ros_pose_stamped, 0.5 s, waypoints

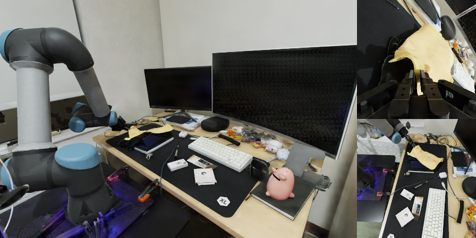R 432 254 105, 61 -57 -55, -1 -69 72, 10. Camera -249 -547 506, 80 50 -34, 51 -86 -6
pose: {position: {x: 0.4317, y: 0.2536, z: 0.1046}, orientation: {x: 0.871, y: 0.124, z: 0.297, w: 0.372}}
gripper: {position: 0.0096}

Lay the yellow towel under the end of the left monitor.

pose: {position: {x: 0.4301, y: 0.2539, z: 0.1001}, orientation: {x: 0.850, y: 0.126, z: 0.320, w: 0.400}}
gripper: {position: 0.0497}
